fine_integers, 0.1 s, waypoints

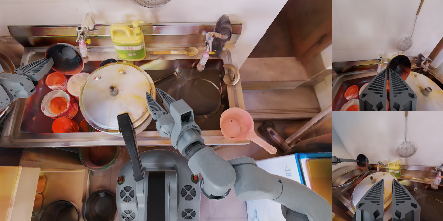R 576 -10 597, 80 47 -39, 43 -88 -18, 29. L 689 345 625, 83 -31 -47, -28 -95 13, 5. Camera 325 -49 1186, 31 0 -95, -1 -100 0
57610,-954,59702,-22980,-3822,-14487,2881,68867,34484,62546,24778,-2600,14579,514

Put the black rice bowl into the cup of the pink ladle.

59342,1535,63828,-22800,-3719,-14830,2872,67242,24969,64547,24906,-1992,13930,0
